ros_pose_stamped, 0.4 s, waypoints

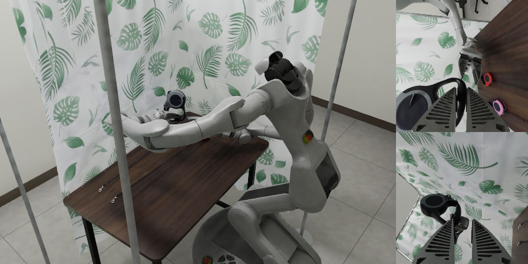R 436 2 235, 54 74 41, 37 23 -90, 39. L 459 60 280, -10 -94 -32, 11 31 -95, 22. Camera -562 1275 1283, 49 -66 -56, -81 -59 0
right_pose: {position: {x: 0.4359, y: 0.0020, z: 0.2347}, orientation: {x: -0.529, y: 0.128, z: -0.324, w: 0.774}}
right_gripper: {position: 0.0394}
left_pose: {position: {x: 0.4586, y: 0.0596, z: 0.2804}, orientation: {x: -0.075, y: -0.808, z: 0.584, w: 0.008}}
left_gripper: {position: 0.0223}

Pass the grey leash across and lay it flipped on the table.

right_pose: {position: {x: 0.4512, y: 0.0183, z: 0.2527}, orientation: {x: -0.493, y: 0.120, z: -0.307, w: 0.805}}
right_gripper: {position: 0.0399}
left_pose: {position: {x: 0.4543, y: 0.0688, z: 0.2804}, orientation: {x: -0.076, y: -0.806, z: 0.587, w: 0.009}}
left_gripper: {position: 0.0000}
